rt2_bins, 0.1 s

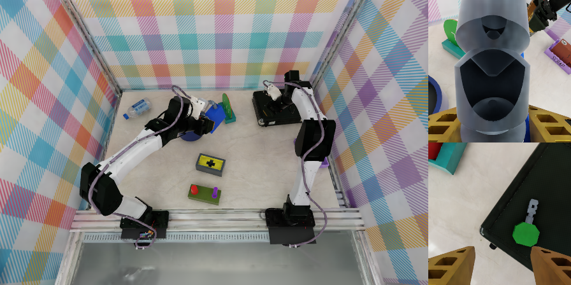R 493 -269 140, 34 29 -89, 65 -76 0, 49. L 338 33 257, 51 -64 -58, -63 -73 25, 40. Camera -172 1 967, 50 1 -87, -1 -100 -1

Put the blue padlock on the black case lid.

0 125 135 133 130 123 141 118 134 125 125 131 122 116 254
